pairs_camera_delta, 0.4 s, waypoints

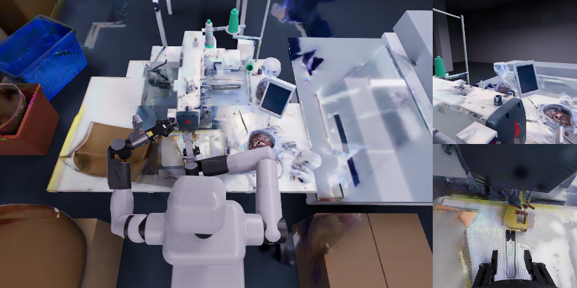R -136 21 1301, -11 -39 91, 99 -12 7, 38. L -207 -100 1144, 82 -46 35, 57 74 -37, 19. Camera 1208, 1 -45 -89

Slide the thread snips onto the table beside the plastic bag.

R: position x=-2 y=-4 z=+22 rotation rx=-0.5 ry=+0.2 rz=+0.7 grip=+1 | L: position x=+0 y=+0 z=+0 rotation rx=+0.0 ry=+0.0 rz=+0.0 grip=+1
